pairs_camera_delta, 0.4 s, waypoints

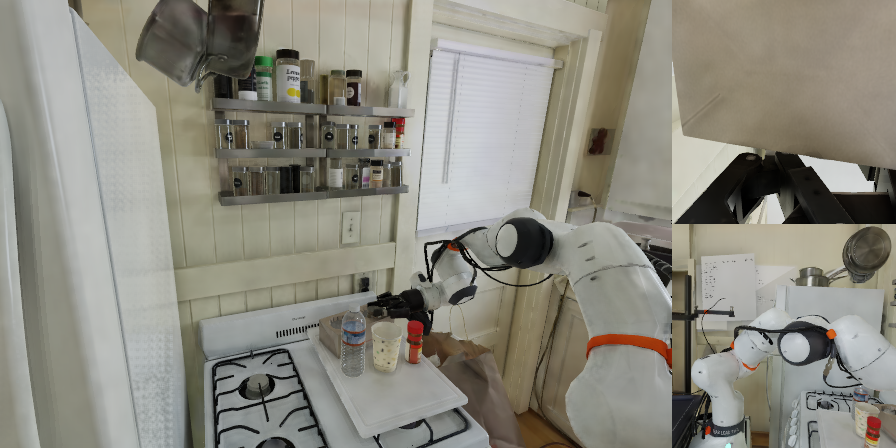R 119 269 1025, -95 12 -29, 31 22 -93, 44. Camera 659, 1 -97 -23

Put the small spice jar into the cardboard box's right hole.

position x=-5 y=+7 z=+10 rotation rx=+0.7 ry=-0.2 rz=-0.9 grip=-40
